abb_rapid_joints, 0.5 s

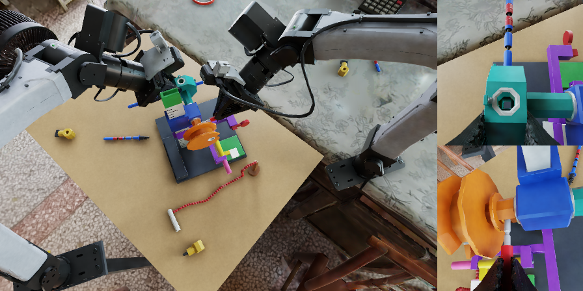R joints 42 91 66 -36 -46 -31, 192 -65 172, -22 76 -61, 95 4 -30, 8. L joints -44 107 91 -38 28 34, 288 10 185, 4 -70 -72, -100 -4 -1, 26. Camera -83 15 709, 36 -10 -93, -32 -95 -2
T_ROB_R: MoveAbsJ [41.5,90.8,66.1,-36.2,-45.8,-30.6], vmax, fine, tool0;
T_ROB_R: g_MoveTo 7.9;
T_ROB_L: MoveAbsJ [-44.2,106.8,90.9,-38.2,27.8,34.1], vmax, fine, tool0;
T_ROB_L: g_MoveTo 26.1;

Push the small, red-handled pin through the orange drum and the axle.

T_ROB_R: MoveAbsJ [42.5,91.2,67.8,-33.9,-46.6,-29.5], vmax, fine, tool0;
T_ROB_R: g_MoveTo 1.4;
T_ROB_L: g_MoveTo 22.0;
